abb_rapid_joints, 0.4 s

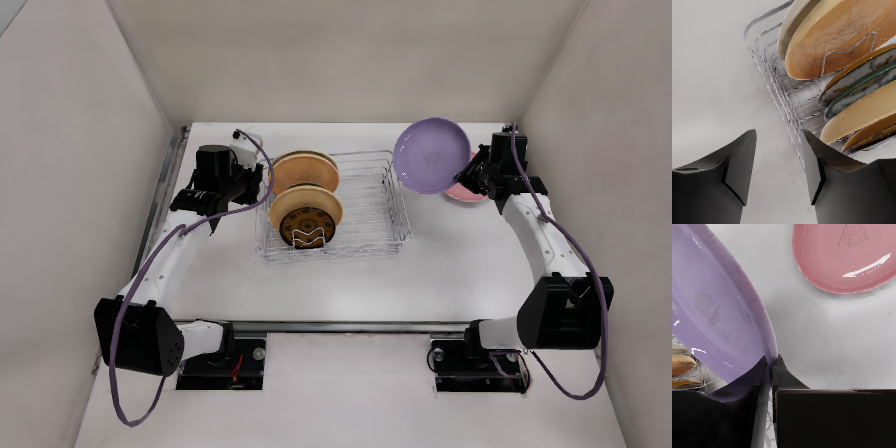R joints 0 78 66 -25 -3 35, 388 -276 211, 75 5 -66, -34 -82 -45, 4. L joints -9 71 61 -26 4 11, 356 245 211, 78 -19 -60, -30 -95 -10, 38. Camera -170 26 940, 50 1 -87, 1 -100 0
T_ROB_R: MoveAbsJ [-0.2,78.3,65.7,-25.2,-2.6,34.6], vmax, fine, tool0;
T_ROB_R: g_MoveTo 4.0;
T_ROB_L: MoveAbsJ [-9.4,71.1,60.8,-26.2,3.8,10.5], vmax, fine, tool0;
T_ROB_L: g_MoveTo 38.3;

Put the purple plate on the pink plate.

T_ROB_R: MoveAbsJ [-10.3,89.9,68.4,-24.0,-9.3,45.8], vmax, fine, tool0;
T_ROB_R: g_MoveTo 0.0;
T_ROB_L: MoveAbsJ [-10.3,76.9,64.8,-24.3,8.4,25.8], vmax, fine, tool0;
T_ROB_L: g_MoveTo 38.6;
